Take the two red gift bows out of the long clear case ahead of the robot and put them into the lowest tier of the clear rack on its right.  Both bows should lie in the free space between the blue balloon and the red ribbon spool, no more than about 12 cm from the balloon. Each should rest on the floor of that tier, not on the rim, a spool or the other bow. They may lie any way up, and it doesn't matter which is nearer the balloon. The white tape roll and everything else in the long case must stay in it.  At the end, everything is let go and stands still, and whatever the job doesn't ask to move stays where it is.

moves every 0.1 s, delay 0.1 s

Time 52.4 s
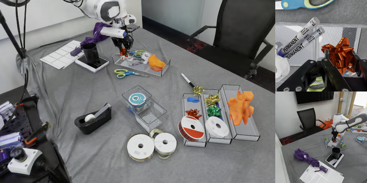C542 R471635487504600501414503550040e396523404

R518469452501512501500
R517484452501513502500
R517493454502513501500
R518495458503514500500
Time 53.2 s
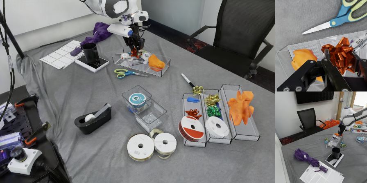C542 R490629463510600500431507572040e398515395

R519493463505516499500
R520494463505517498500
R520494464505517498500
R520495464505517498500
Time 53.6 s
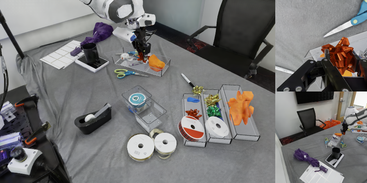C542 R499629453514599500442508581040e399515392

R520495464505517498500
R520495464505517498500
R521496464505517498500
R522497464506517498500
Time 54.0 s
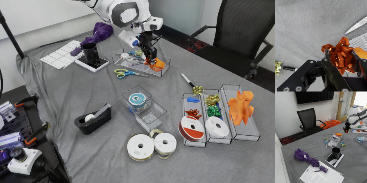C542 R508628441518598500457508590040e401515390

R523498465506517498500
R524500465506517498500
R525501466505517498500
R527502467505516498500
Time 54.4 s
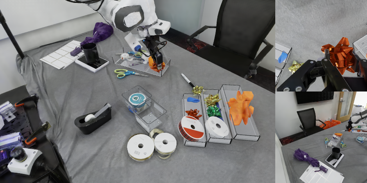C542 R516627429522598499474507596040e403515387

R529502468505516498500
R532503469505515498500
R533503469505515497500
R534504469505514497500
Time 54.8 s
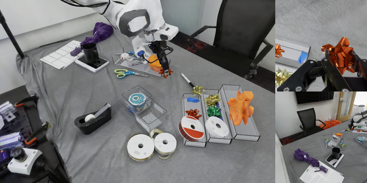C542 R524627418525597496490506599040e405517384

R535504468505514497500
R535505469505513498500
R535508468505512498500
R534511469505511499500
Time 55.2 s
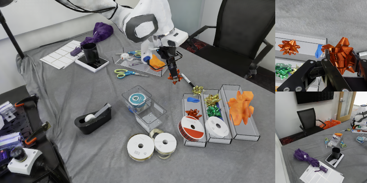C542 R535627405529596494505504600040e409523381

R532513470505509499500
R524511479504507500500
R520512484504504501500
R516513488503502502500
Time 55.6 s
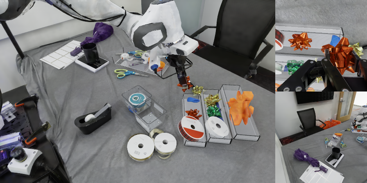C542 R543630397531595494512503599040e413529379

R514513489503501502500
R512512490503501502500
R511511491504500502500
R509509492504500503500
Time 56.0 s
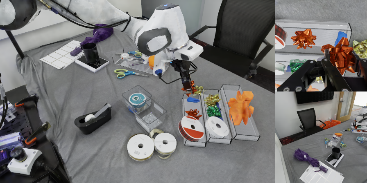C542 R546633393531595493514503599040e415534377

R507507493504500503500
R507507494504499503500
R506507495504499503500
R505507496504498503500
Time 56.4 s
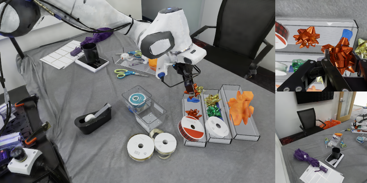C542 R549635391531595492515503599040e416538376

R504506497504498503500
R502504499504498503500
R500503500504498503500
R499502501504498503500
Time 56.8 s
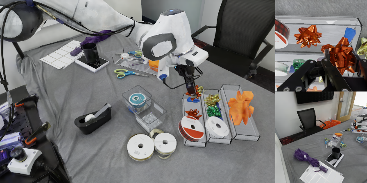C542 R550636390531595492516503599040e417540375

R499502501504498503500
R498502501504498503500
R499501500503498502500
R500501499502498501500
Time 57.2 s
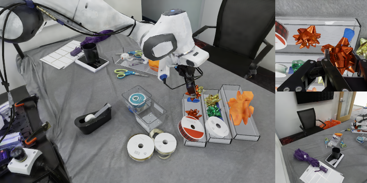C542 R549636391529595495515501599040e417541375

hold
hold
hold
hold
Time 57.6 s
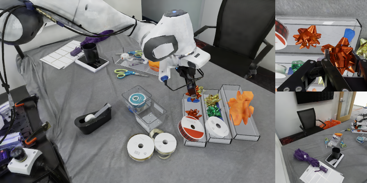C542 R550636390529596496514500599040e417541374

hold
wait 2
R500511500500500501500
R501520500
R502526500500501502500
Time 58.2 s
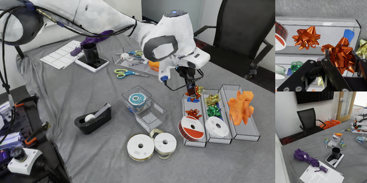C542 R549638391528596496513500599040e418543374

R503521500
R504518499
R505514499
R504512499
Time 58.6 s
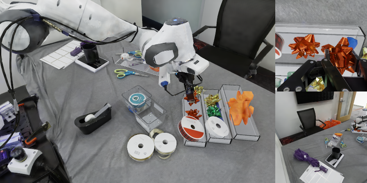C542 R549645391527596496513501599040e418549374

R503511499
R503510499
R503510499
R502510499
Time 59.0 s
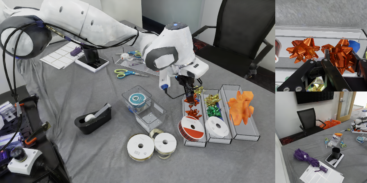C542 R549648391527596496513501599040e419552374

R502509499
R502506499
R502503499
R502501500
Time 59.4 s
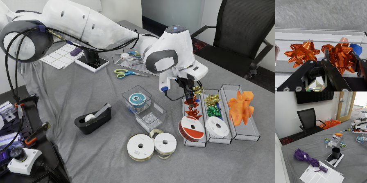C542 R549650390527596496513501599040e419554374

R502500500
hold
hold
R501500499501501500523
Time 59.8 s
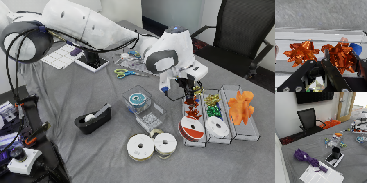C542 R550650391527596496513501599040e419555374

R501500499501501500523
R500500499500501500520
R500500500500501500511
hold
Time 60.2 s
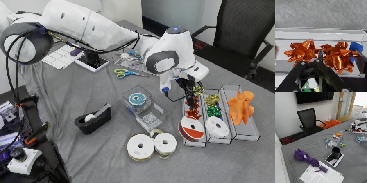C542 R550650390527596496513500599063e419555373

hold
hold
hold
hold
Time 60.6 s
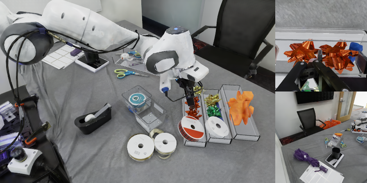C542 R550650390527596497514500599063e419555373

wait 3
R497491500
R495482501
R492465501
R487451501
R481439500
R475432499
